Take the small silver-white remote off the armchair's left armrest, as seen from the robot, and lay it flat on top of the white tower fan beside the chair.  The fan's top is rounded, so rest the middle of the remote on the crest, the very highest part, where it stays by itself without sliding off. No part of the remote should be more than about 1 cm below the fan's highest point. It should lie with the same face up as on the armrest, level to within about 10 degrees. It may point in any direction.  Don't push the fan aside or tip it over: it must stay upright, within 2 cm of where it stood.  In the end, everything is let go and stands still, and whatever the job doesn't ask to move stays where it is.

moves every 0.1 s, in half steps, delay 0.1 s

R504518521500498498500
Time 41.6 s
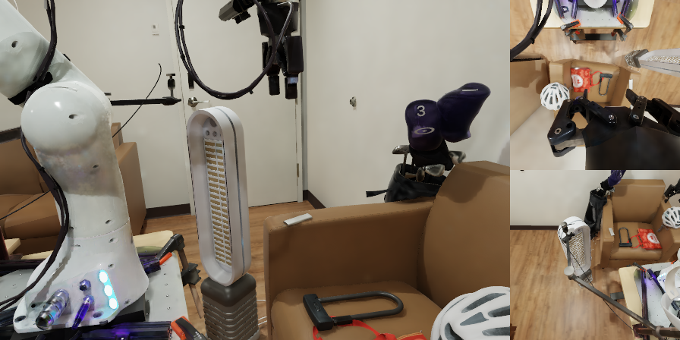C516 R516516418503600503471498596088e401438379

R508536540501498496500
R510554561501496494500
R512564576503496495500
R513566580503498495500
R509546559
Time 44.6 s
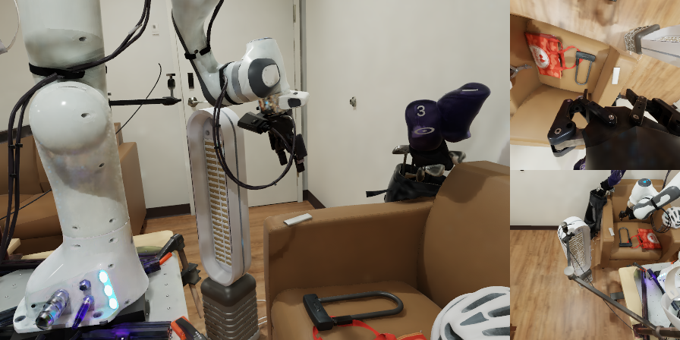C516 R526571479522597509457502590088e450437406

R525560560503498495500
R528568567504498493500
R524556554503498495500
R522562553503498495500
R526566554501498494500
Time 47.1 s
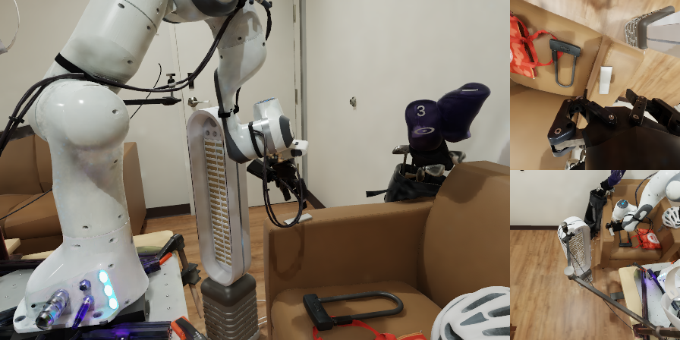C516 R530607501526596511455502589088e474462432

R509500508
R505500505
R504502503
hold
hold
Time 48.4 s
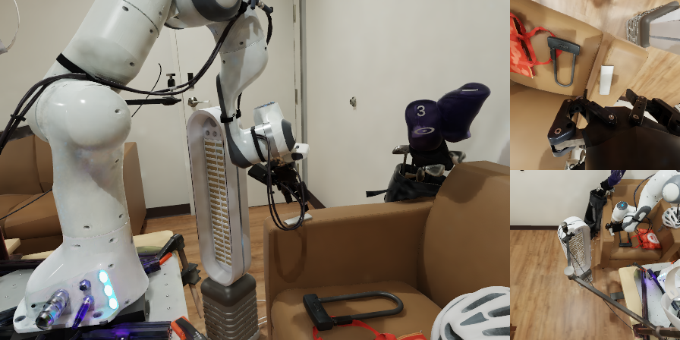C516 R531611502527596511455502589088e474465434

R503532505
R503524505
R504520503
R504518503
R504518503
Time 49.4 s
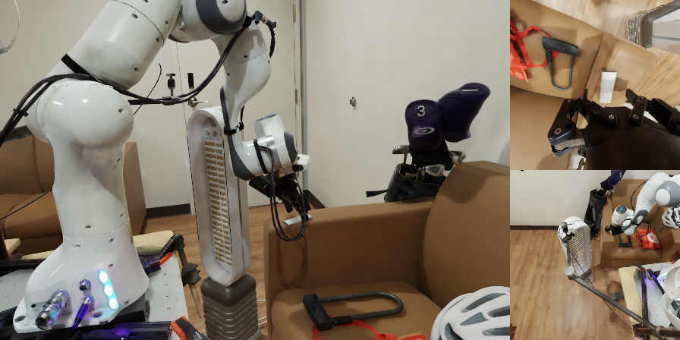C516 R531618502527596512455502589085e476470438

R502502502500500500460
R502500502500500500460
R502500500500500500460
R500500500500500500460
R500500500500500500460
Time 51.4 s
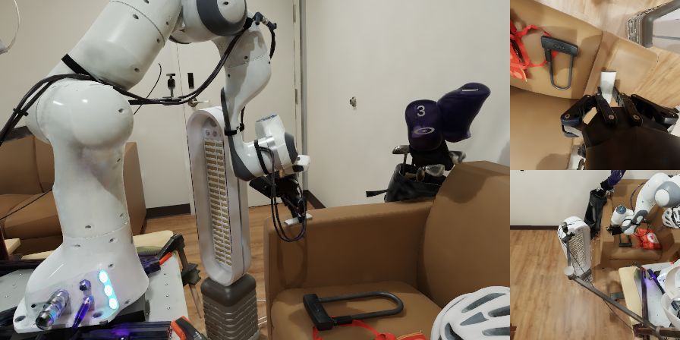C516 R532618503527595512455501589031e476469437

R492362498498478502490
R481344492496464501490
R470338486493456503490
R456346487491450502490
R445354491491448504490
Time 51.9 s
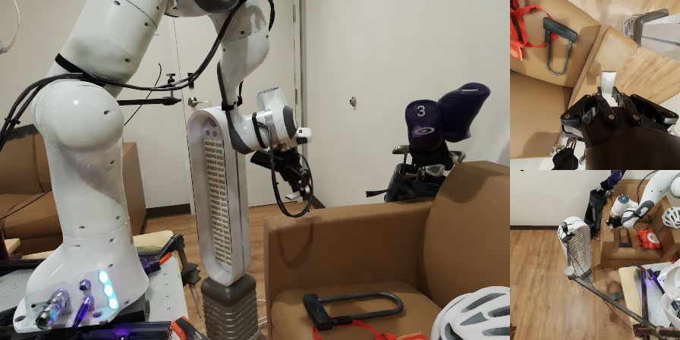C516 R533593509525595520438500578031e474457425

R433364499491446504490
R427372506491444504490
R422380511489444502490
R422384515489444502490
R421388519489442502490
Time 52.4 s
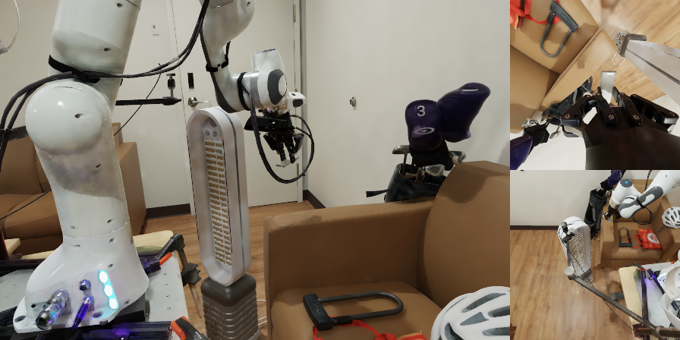C516 R524570516518595526417500556031e467447415

R422388521492442500490
R427388526492442500490
R431386529492444500490
R431386531491444502490
R430386535493442503490
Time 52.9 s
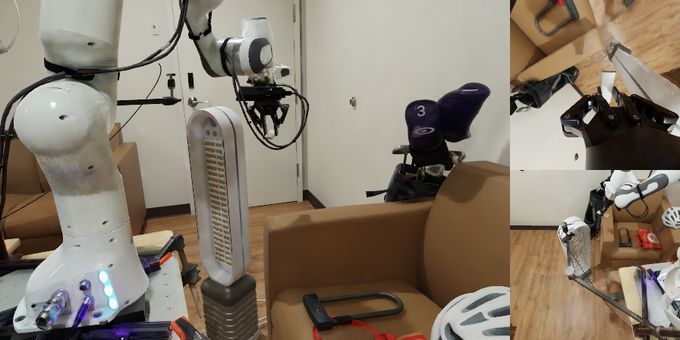C516 R510548526509596528403502522031e458441411

R427390539493442503490
R424394544493442503490
R417404551495442505490
R409412559495442505490
R408432563496444507490
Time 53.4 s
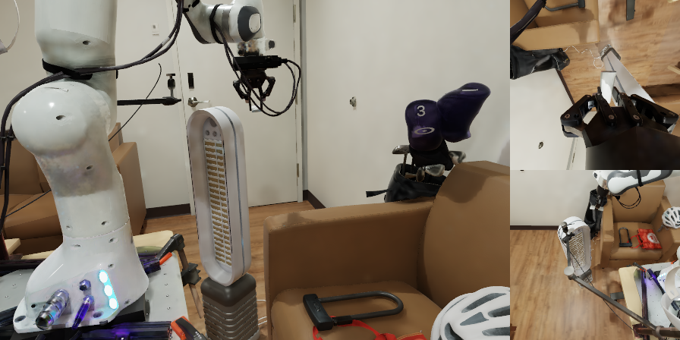C516 R498528537501596527401504489031e455440411

R408450565496448509490
R419466559496454507490
R425480561496456507490
R424486562497456505490
R424490562495458505490
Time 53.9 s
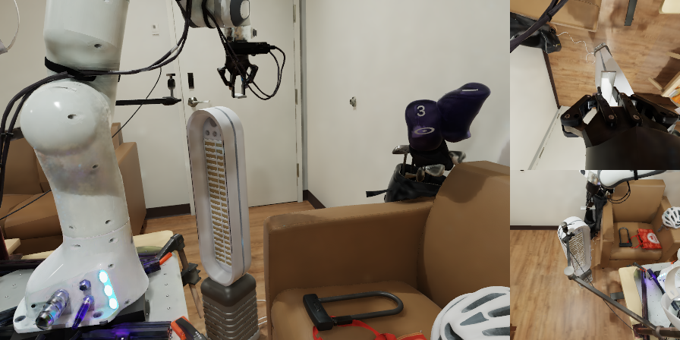C516 R485521547494596526406503467031e457443416

R424496562495466505490
R431500558497474505490
R442504548497480505490
R454504538497486504490
R464500526495488503490
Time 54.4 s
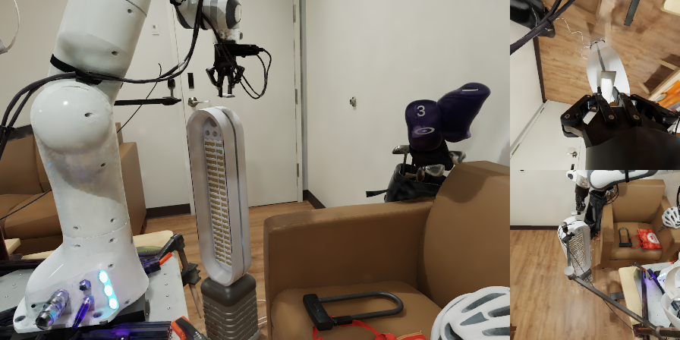C516 R473522559489596524412502453031e462449424

R469498520495492503490
R473498515496494501490
R475498513
R475498511
R476498509
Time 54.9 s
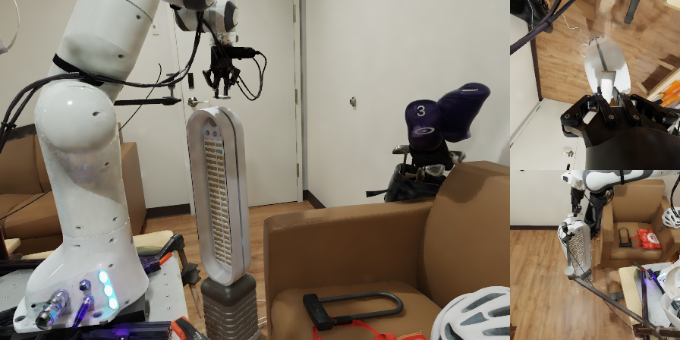C516 R469523563487596524413501450031e463452428

R476498507
R476498507
R481496502
R486496499
R489494496
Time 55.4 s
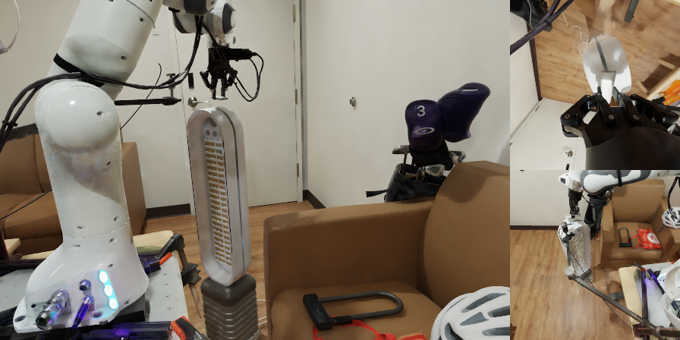C516 R467524566487596524413501450031e463453431

R491494494
R489494494
R489494494
R491494496
R495494497
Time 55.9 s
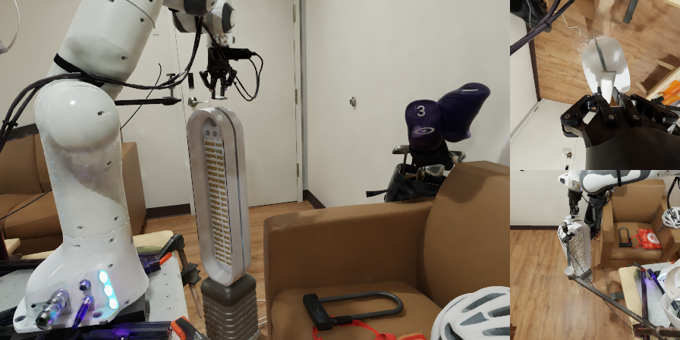C516 R466523565487597523414500450031e463453431

R498498498
R500500498
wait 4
R488510508
R480518517
R477524522
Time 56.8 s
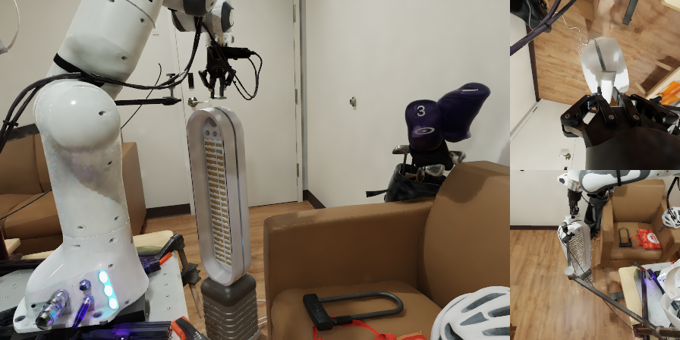C516 R465523565487597522414500449031e462454432

R484520521
R492520519
R499518516
R501518515
R501520516504504499490
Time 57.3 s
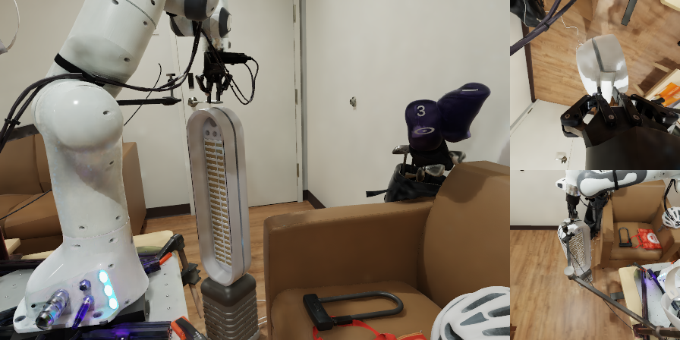C516 R462528566486597520415499447031e462455434

R501516516504506499490
R501518515504506499490
R501518515504506499490
R502514513504506499490
R502510511504506499490
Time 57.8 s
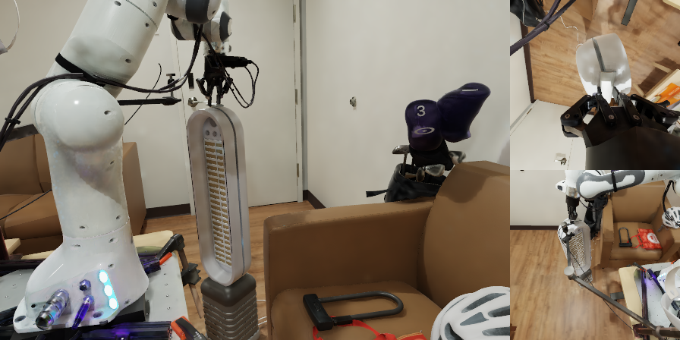C516 R462530567486597520415498447031e463456435

R500506510504506499490
R500504510504506499490
R500504510504506499490
R500504510504506499490
R501504506
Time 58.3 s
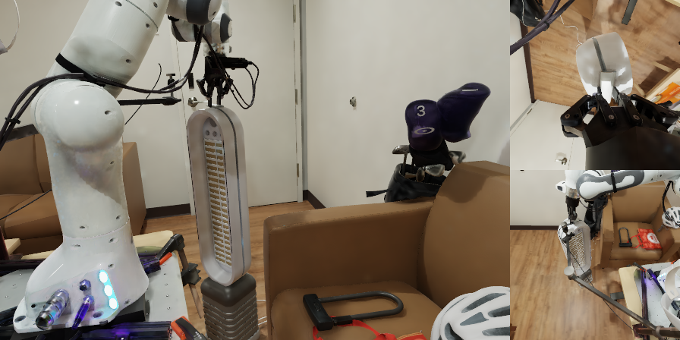C516 R462531568486597520415499448031e463457435

R500504502
hold
hold
R498502498
R499502496
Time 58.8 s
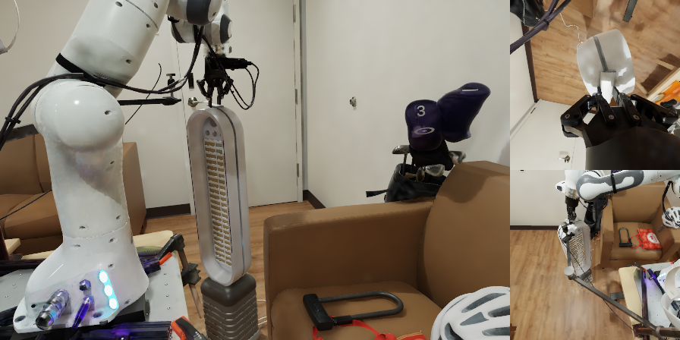C516 R462531569487597522414500449031e463457435

R499502496
R499502496
R499502496
R499502496
R499502496
R499502496
R499502496500500500530
R499502496500500500530
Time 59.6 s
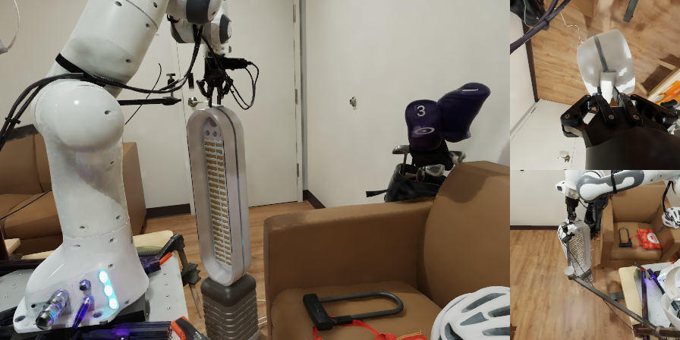C516 R462531569487597522414500449031e463457435

R499502496500500500530
R502498498500500500522
R506496501500500500513
R508494502
R505490505
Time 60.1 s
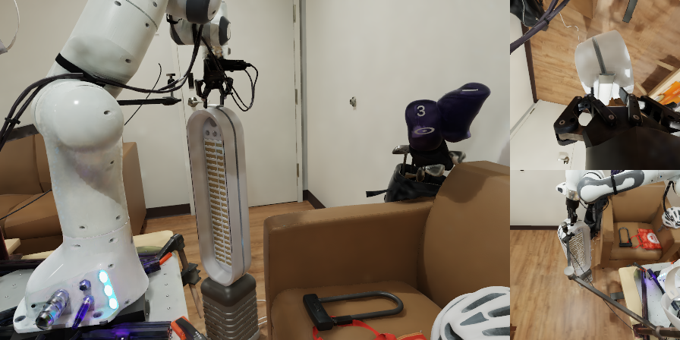C516 R462532568487597522414500449061e463456435

R501490504
R499490506
R499492506
R499492504
R499496504
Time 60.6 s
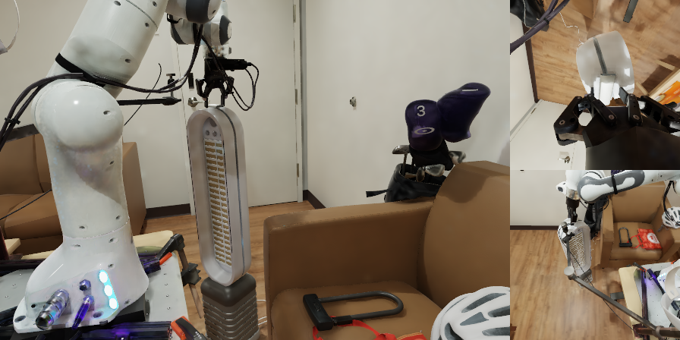C516 R462532568487597522414500450061e463456434

R497498504
R503478496500498502509
R506456489500498502509
R522428470498498502516
R536406450498498502509
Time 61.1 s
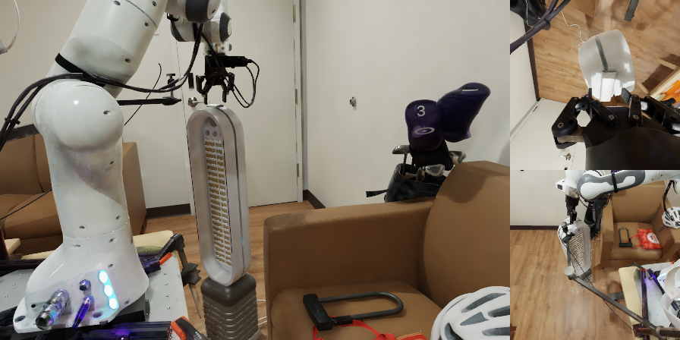C516 R463528569488596523414501450071e462455434

R549404436497498504516
R555410429497498504509
R547432436495498503507
R538448444
R518472461495496503500
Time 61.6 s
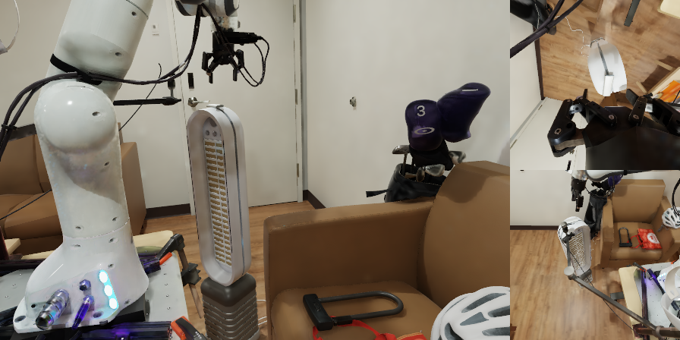C516 R473511560489596524413502450088e461450427

R503488474497496505500
R495498483497498505500
R493502486497498505500
R493504486497498505500
R494504487497498505500
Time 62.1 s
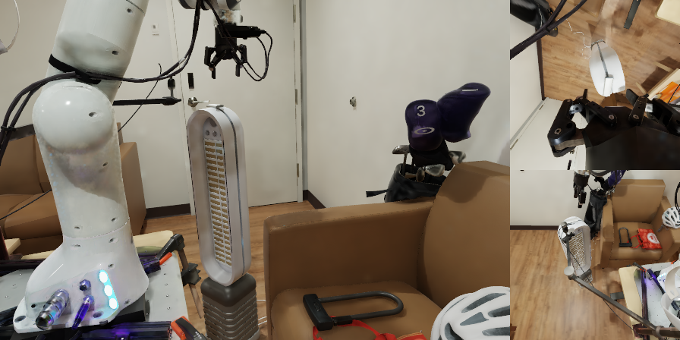C516 R475508558489597523413502450088e460448425

R496502487
R500502490
R499502494
R499502496
R498502498
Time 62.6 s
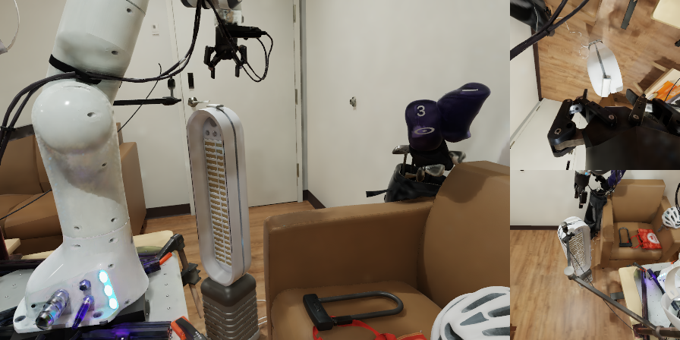C516 R475508556486597522414499449088e460448424

hold
hold
hold
hold
hold
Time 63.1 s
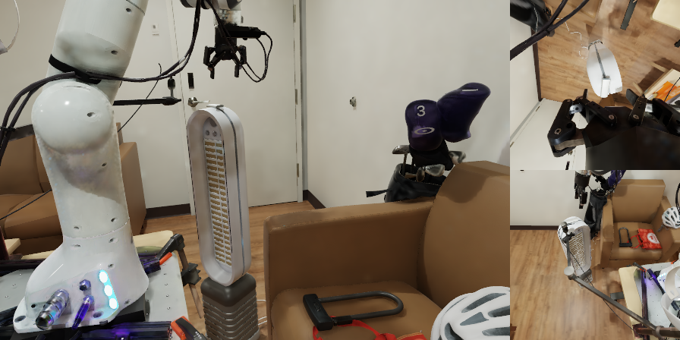C516 R475508556486597522414499449088e460448424

hold
hold
hold
hold
hold
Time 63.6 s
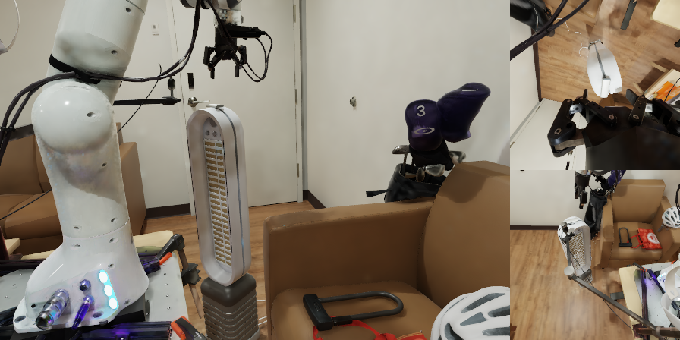C516 R475508556486597522414499449088e460448424

hold
hold
hold
hold
hold
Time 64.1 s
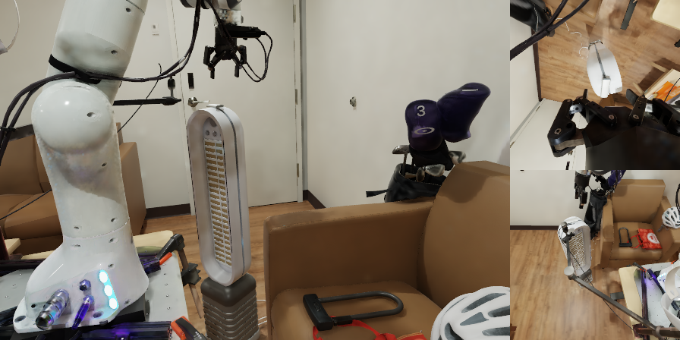C516 R475508556486597522414499449088e460448424

done
